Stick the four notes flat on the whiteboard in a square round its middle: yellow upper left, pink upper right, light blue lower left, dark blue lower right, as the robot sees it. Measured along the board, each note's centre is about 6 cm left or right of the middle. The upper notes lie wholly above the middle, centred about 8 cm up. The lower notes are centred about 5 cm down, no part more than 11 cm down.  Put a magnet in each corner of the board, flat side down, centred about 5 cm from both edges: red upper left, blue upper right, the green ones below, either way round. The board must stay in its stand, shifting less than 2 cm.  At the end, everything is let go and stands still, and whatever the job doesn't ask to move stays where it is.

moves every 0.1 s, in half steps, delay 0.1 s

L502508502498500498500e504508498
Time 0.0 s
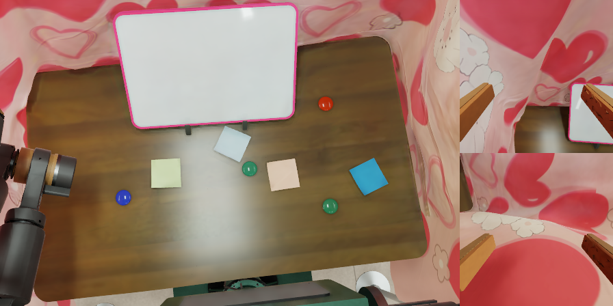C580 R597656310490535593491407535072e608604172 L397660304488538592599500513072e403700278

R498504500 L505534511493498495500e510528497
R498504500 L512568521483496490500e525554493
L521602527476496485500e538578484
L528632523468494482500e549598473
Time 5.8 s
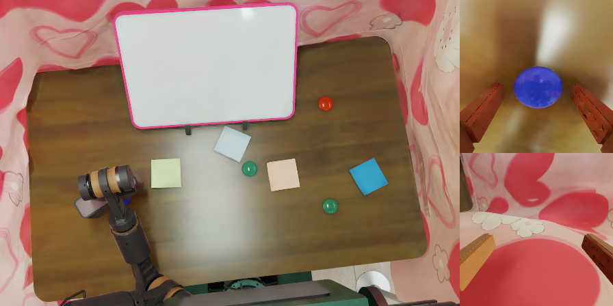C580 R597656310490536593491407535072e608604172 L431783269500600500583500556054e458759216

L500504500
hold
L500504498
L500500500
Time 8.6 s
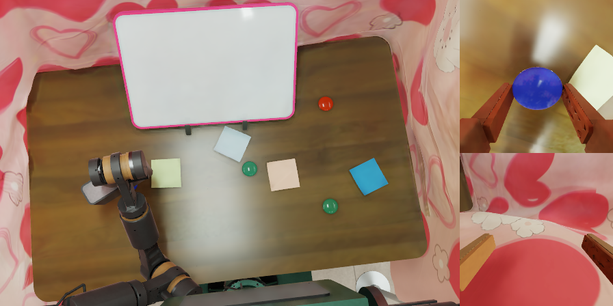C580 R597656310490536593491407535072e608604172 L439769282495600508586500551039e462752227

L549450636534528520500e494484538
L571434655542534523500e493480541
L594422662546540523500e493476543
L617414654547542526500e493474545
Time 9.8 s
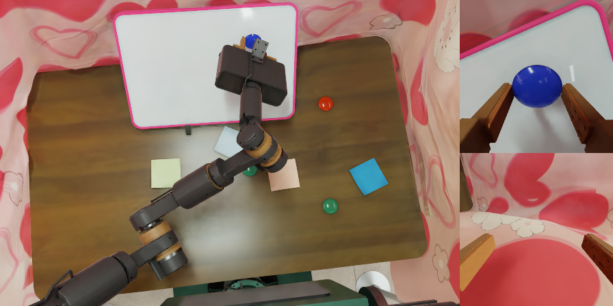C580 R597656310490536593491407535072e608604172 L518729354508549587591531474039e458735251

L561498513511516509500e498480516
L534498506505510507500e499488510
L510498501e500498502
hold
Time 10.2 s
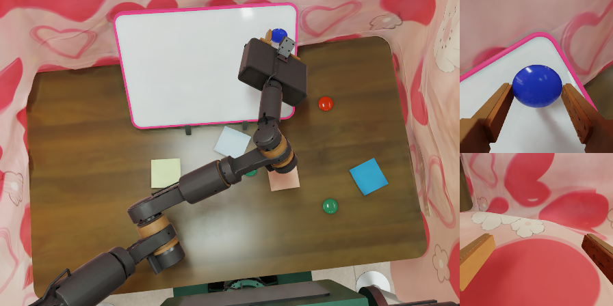C580 R597656310490536593491407535072e608604172 L526729355513545589587537468039e458732254

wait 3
L500502502
L500502504
L500502504
L500502504e521510476
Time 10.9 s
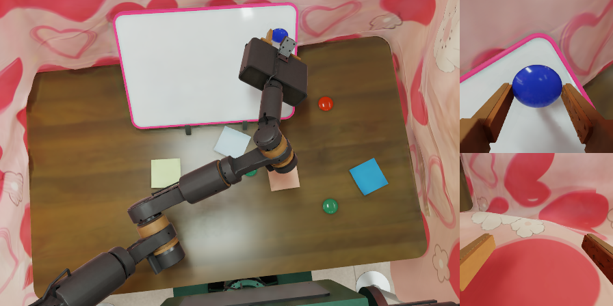C580 R597656310490536593491407535072e608604172 L527730355513544589587538468039e459732254

L500502504e523512472
L502510502
L500504504
L498502504
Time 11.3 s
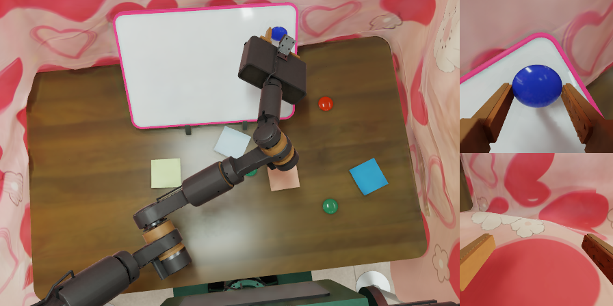C580 R597656310490536593491407535072e608604172 L526730357513544589587538468039e461733251

Le510506487
L500502502e512506485
L502506502
L500504504
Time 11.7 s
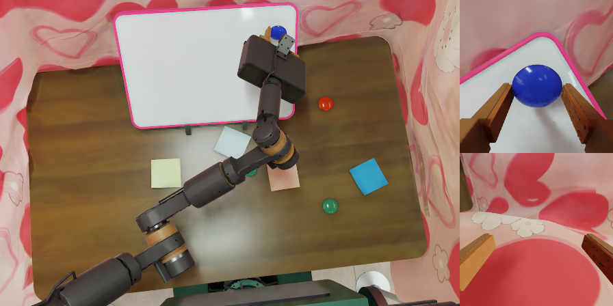C580 R597656310490536593491407535072e608604172 L526730357513544589587538468039e462733250

L500502504
L500504504
L500504504
L500504504502500500500
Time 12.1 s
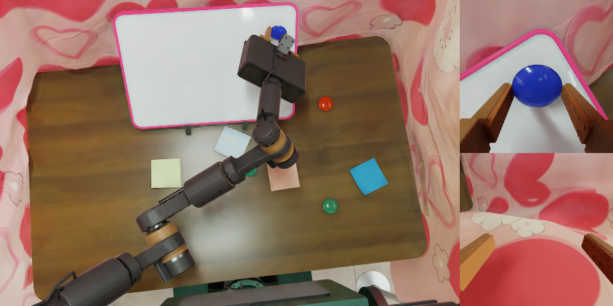C580 R597656310490536593491407535072e608604172 L526731358513544589587538468039e462733250

L498502504
hold
L500504502
L500504504e507502493
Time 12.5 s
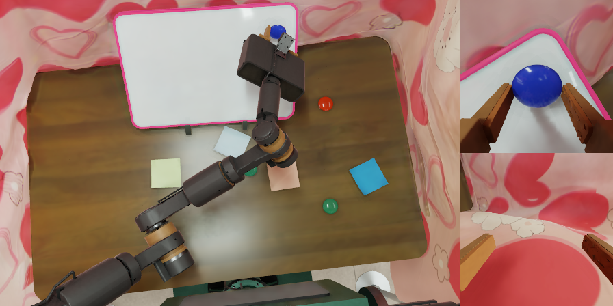C580 R597656310490536593491407535072e608604172 L526731358513544589587538468039e462733250

L500504504e507502493
L502506502
L500504502
hold
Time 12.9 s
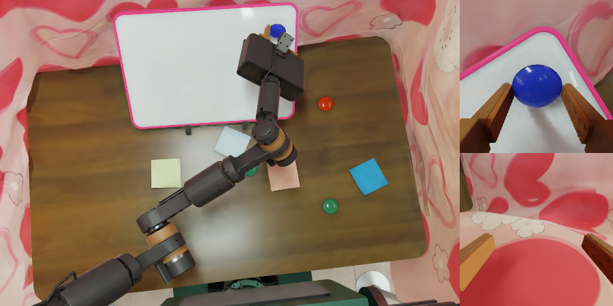C580 R597656310490536593491407535072e608604172 L526732359513543589587539468039e462733249

L500502504
L500504504
L500504504
hold
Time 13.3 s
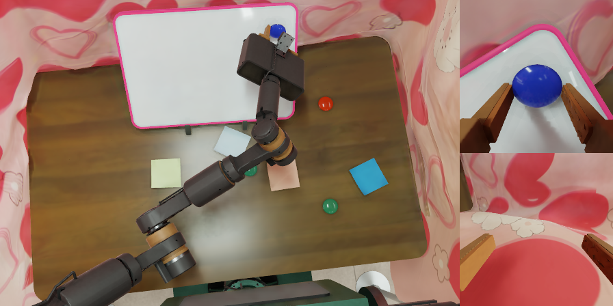C580 R597656310490536593491407535072e608604172 L526733360513544589587538468039e462733249

L500502502
L500504502
L500502502
L500502502
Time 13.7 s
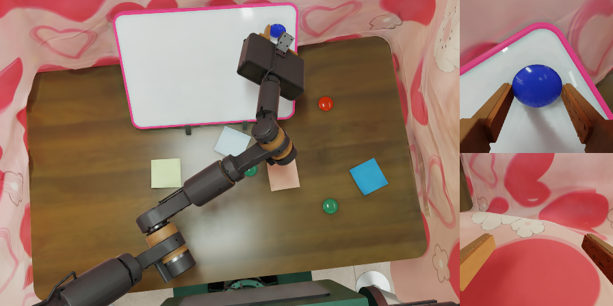C580 R597656310490536593491407535072e608604172 L526733360513544589587538468039e462733249

L500502502
L500502504
hold
hold
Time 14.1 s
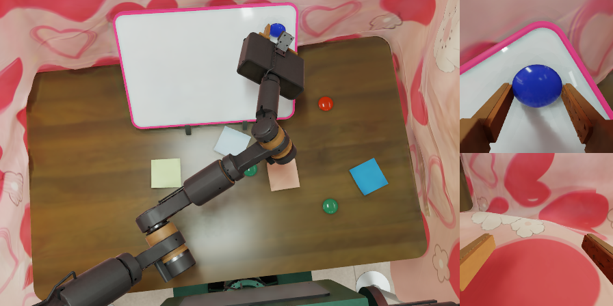C580 R597656310490536593491407535072e608604172 L526734361513544589587538468039e462733250

L500502502
hold
L500502502
L500502502
L500504502
hold
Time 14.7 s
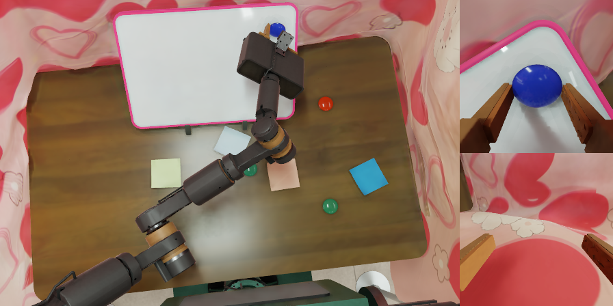C580 R597656310490536593491407535072e608604172 L526734361514544589587538468039e462733250

L500502502
L500502504
hold
L500502502
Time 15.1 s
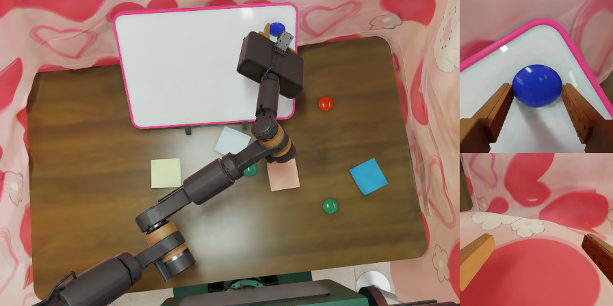C580 R597656310490536593491407535072e608604172 L526734361513544589587538468039e462733250

hold
L500502502
L500502502
L500504502
L500504502
hold
L500502502
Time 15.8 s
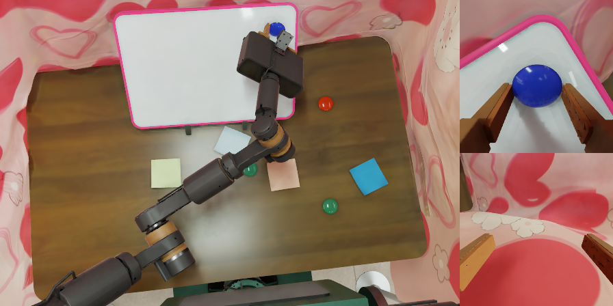C580 R597656310490536593491407535072e608604172 L526735362514544589587538468039e462733250

L500502504
hold
L500500500
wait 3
L500500500500500500514
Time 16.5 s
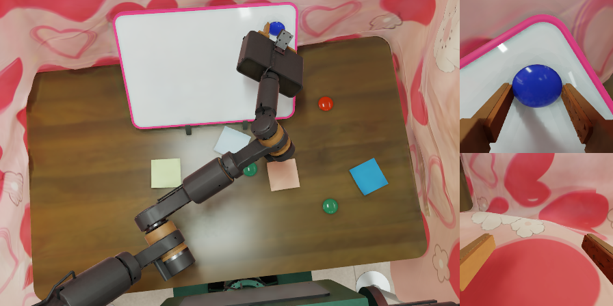C580 R597656310490536593491407535072e608604172 L526735362513544589587538468039e462733250

L500500500500500500514
L500500500500500500507
hold
hold
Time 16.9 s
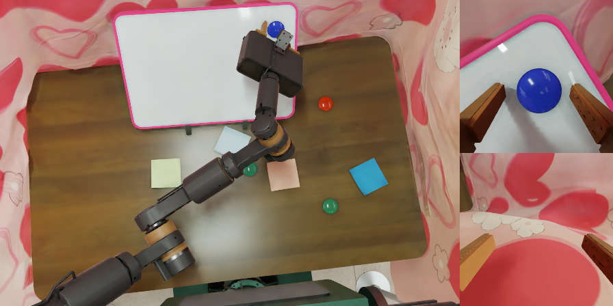C580 R597656310490536593491407535072e608604172 L526735362513544589587538468053e462733250

hold
L501490494
L502480486
L503460472
L504442462
L507464477
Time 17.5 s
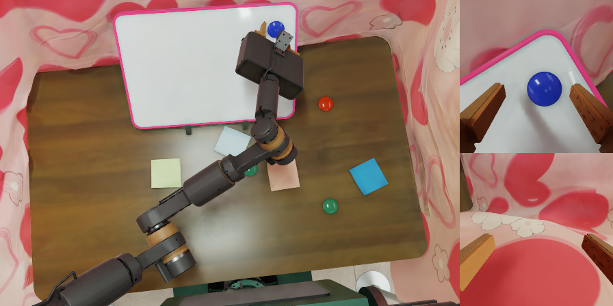C580 R597656310490536593491407535072e608604172 L525727357513544589587538469053e463733249

L503492494
hold
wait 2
L492500503498498498500e498500502
L469498506495492493500e489502507
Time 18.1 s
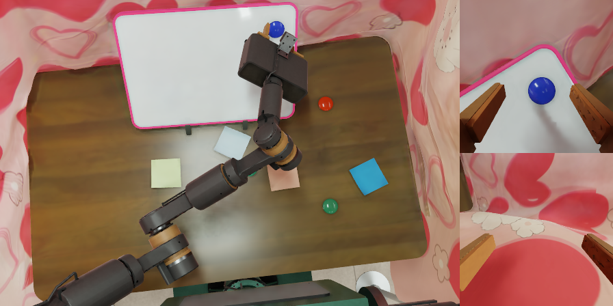C580 R597656310490536593491407535072e608604172 L526726356513544589587537469053e463733249

L436496511491484487500e478504514
L408492512486478480500e470506519
L386488511483474474500e461506524
L368480507482470468500e452504529
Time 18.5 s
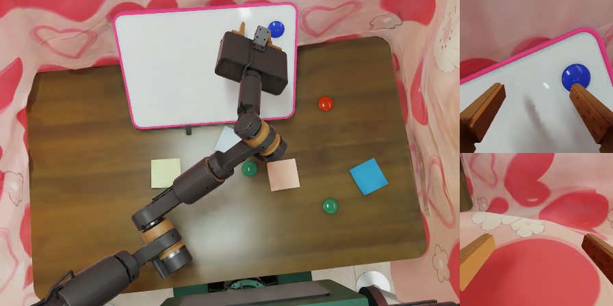C580 R597656310490536593491407535072e608604172 L507725358507552585596521480053e457733253

L353474497480468465500e444502532
L349464485482468464500e438498535
L346456472482468462500e431496536
L350446461484472462500e427490536
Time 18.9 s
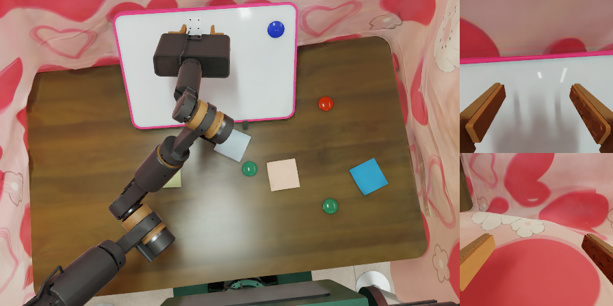C580 R597656310490536593491407535072e608604172 L474719354503564577600491503053e444733260

L351438449488474462500e425486536
L358434435490476465500e424482533
L368434424494480469500e424478531
L377434417499484474500e427476526
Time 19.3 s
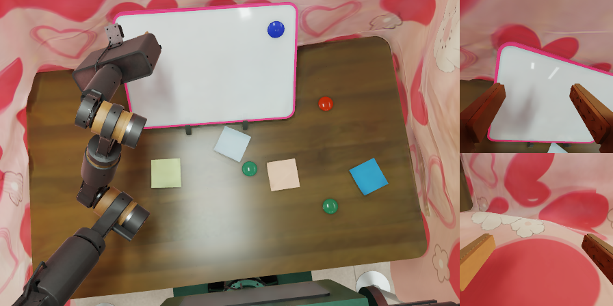C580 R597656310490536593491407535072e608604172 L444706340509570571592466522053e429730267

L385442416501486478500e429474522
L399446416504490482500e435472519
L411456419505490489500e442474513
L426466429507492493500e450476510
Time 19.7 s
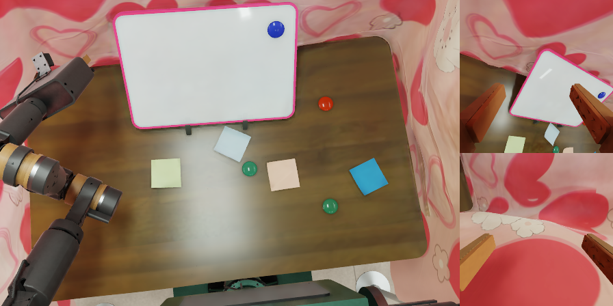C580 R597656310490536593491407535072e608604172 L422696322512568573584454529053e415725271

L440476443507494495500e459480507
L457484457504494496500e471484505
L475490475e483490504
L491496493e494496501
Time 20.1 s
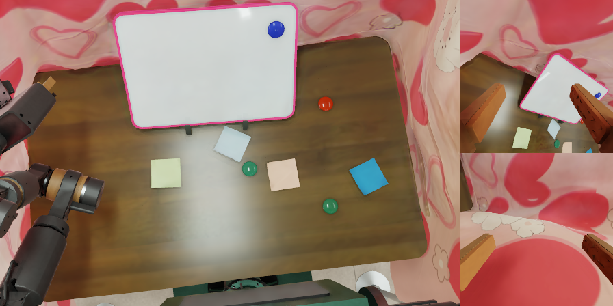C580 R597656310490536593491407535072e608604172 L412692312511565575582451531053e409721272

hold
hold
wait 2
R500506504498500496500e495498506
R495524511496496485500e481490524
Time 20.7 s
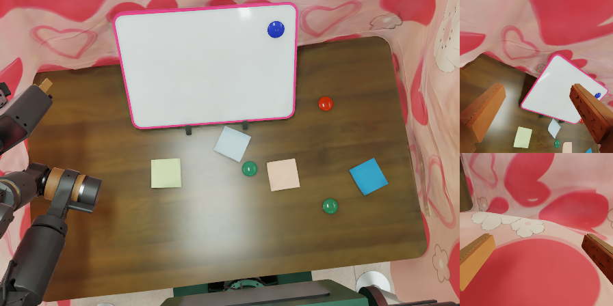C580 R597657311490536593490407535072e606603174 L412692312511565575582451531053e408721272

R485546522491490471500e464480548
R476572531485484456500e445476574
R468600535478478445500e428478596
R458628531473470440500e416484615
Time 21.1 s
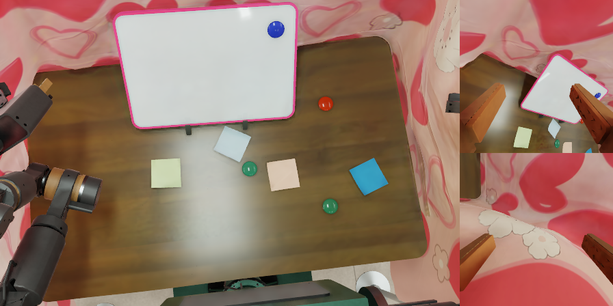C580 R592672317493549587458419542072e595600188 L412692312511565575582451531053e408721272

R445650520469460434500e409498624
R439678503463450435500e402514634
R432698480459442439500e400532635
R435714448454438442500e400550631
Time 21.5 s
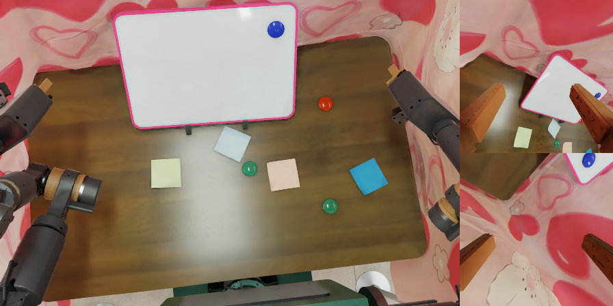C580 R579708318493573568413462531072e576602214 L412692312511565575582451531053e408721272

R437716418452432448500e404566620
R447708387449428456500e409578604
R455692364448432464500e418584585
R471666352451438472500e430582566
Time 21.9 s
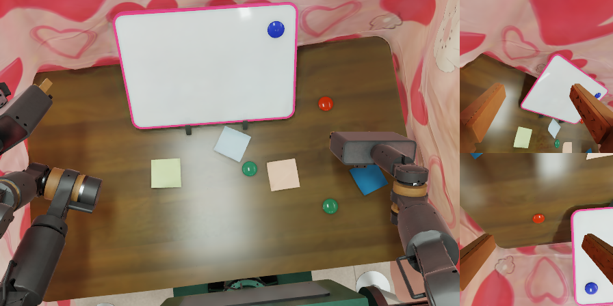C580 R567752295495594533401499486072e557616236 L412692312511565575582451531053e408721272

R480632355454444481500e442576550
R489596372461454485500e454562531
R494568397471468491500e467548520
R497536439482482496500e483528512
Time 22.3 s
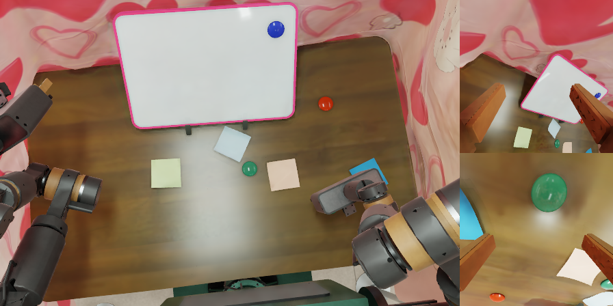C580 R563775268500600503412501453072e547629245 L412692312511565575582451531053e408721272

R500512480494494499500e494510503
hold
hold
hold
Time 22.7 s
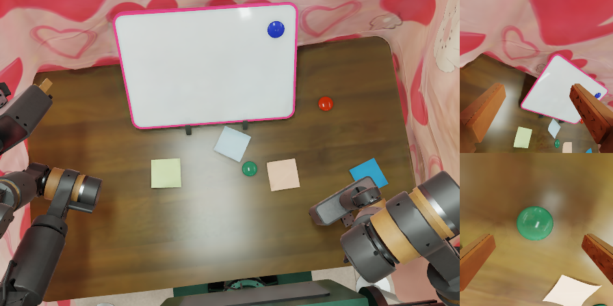C580 R563776265500600500414500450072e545632246 L412692312511565575582451531053e408721272

hold
R500502500500500500480
R502504500500500500480
R502506498500498500488
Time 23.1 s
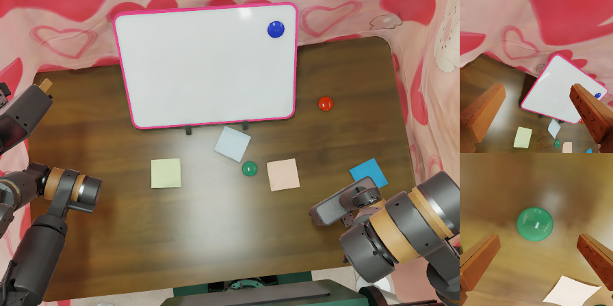C580 R563777265500600500414500450055e545632246 L412692312511565575582451531053e408721272

R502506498
R504504500
R504506500
R502506498
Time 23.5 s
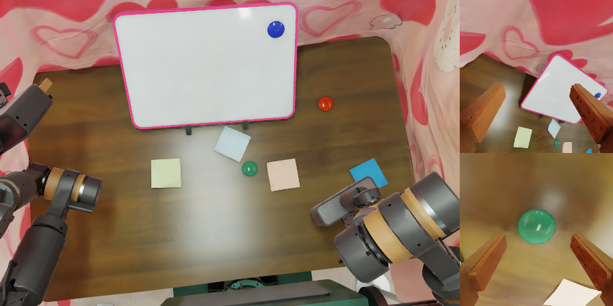C580 R564778265500600500414499449052e543634246 L412692312511565575582451531053e408721272

R502504498
R502504500
R502506500
R502506500
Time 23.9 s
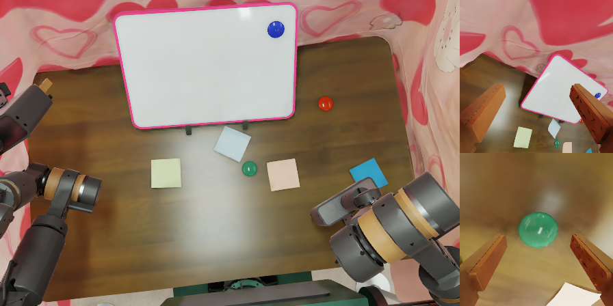C580 R564779264500600500414499449052e542635246 L412692312511565575582451531053e408721272

R502504500
R500504500
R500506500
R500504500
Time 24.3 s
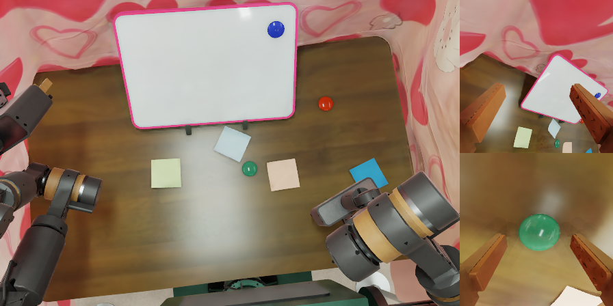C580 R564780264500600500414500449052e542637246 L412692312511565575582451531053e408721272

R500504500
R500504500
R500504500
R500504500
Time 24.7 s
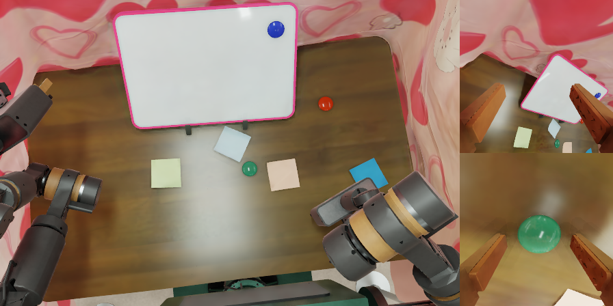C580 R564781264500600500414500449052e541638246 L412692312511565575582451531053e408721272

hold
R500502500
R500504500
R500504500
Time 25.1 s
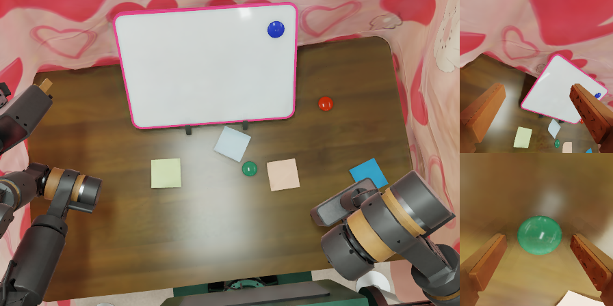C580 R564781264500600500414500449052e540638246 L412692312511565575582451531053e408721272

hold
R500504500
R500504500
hold
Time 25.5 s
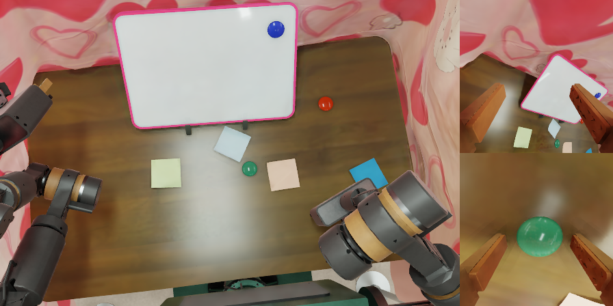C580 R564782264500600500414500449052e540639246 L412692312511565575582451531053e408721272

R500504500
R500504500
R500502500e505498509
R500502500e505498509
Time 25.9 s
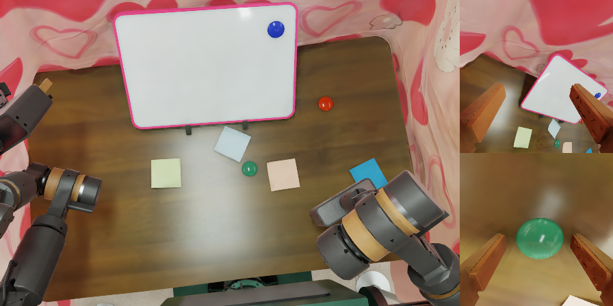C580 R565782265500600500414500449052e540640246 L412692312511565575582451531053e408721272

R500504500
R500504500
hold
R500504500
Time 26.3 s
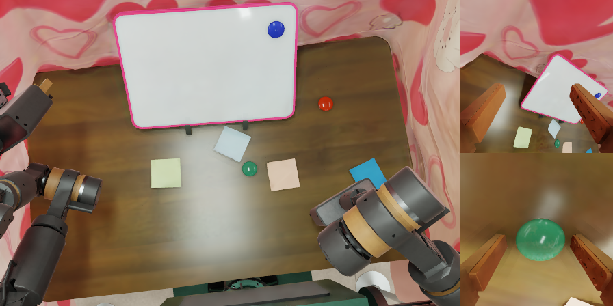C580 R565783264500600500414500449052e540640247 L412692312511565575582451531053e408721272

R500500500
R500500500
R500496496
hold
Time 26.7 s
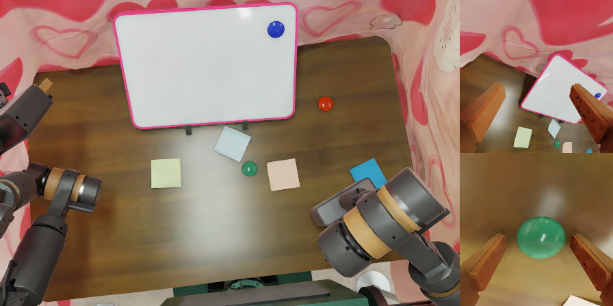C580 R564782265500600500414500449052e540640247 L412692312511565575582451531053e408721272

R500502500500500500494
R500502498500500500494
R500502498500500500486
R500502500500500500488
